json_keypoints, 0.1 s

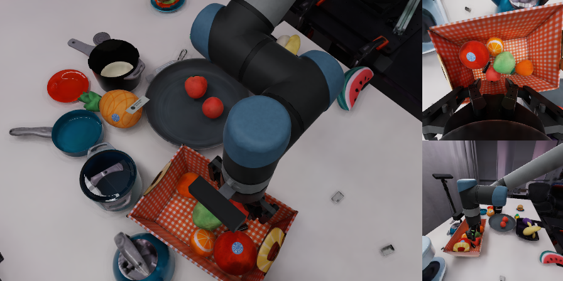R 716 198 99, 1 0 -100, 9 -100 1, 60. Camera 884 314 753, -29 -34 -89, -75 66 0
{"arm": {"points": [714.4, 198.9, 219.2, 711.8, 238.1, 99.0, 719.4, 158.6, 99.4]}}

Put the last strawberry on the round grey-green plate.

{"arm": {"points": [712.5, 199.3, 195.9, 712.2, 238.8, 75.7, 716.6, 158.9, 76.1]}}
